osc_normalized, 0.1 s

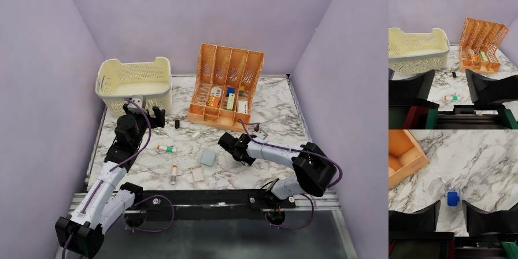R 217 -209 50, 51 -48 -72, -69 -72 0, 58. L 309 209 282, 97 -24 -9, -23 -96 14, 86. Camera -173 45 944, 50 -1 -86, -1 -100 0

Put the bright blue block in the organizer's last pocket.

[0.005, -0.006, -0.014, 0.000, 0.000, 0.000, -0.34, 0.000, 0.000, 0.000, 0.000, 0.000, 0.000, -1.00]
